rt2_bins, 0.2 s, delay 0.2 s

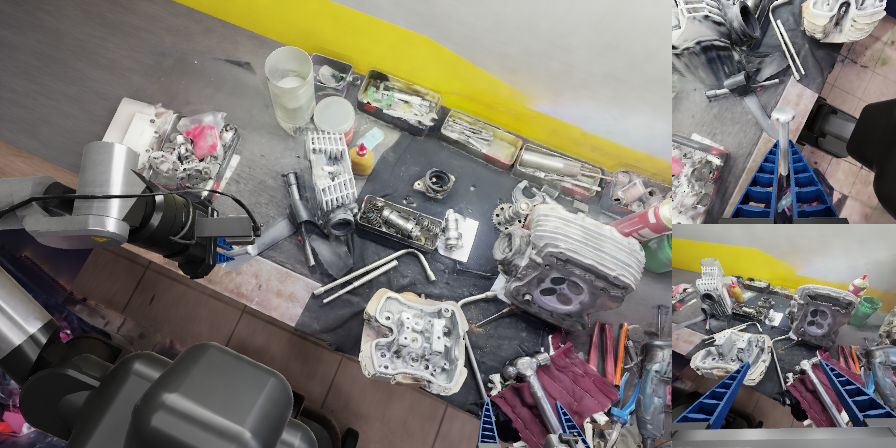R 241 -417 213, 77 28 -58, 36 -93 3, 101. L 277 118 171, 12 -36 -92, -89 -44 5, 12. Camera 182 -132 1004, 26 11 -96, 41 -91 0

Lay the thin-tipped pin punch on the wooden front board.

0 128 128 128 128 128 128 0 128 129 127 129 128 128 255
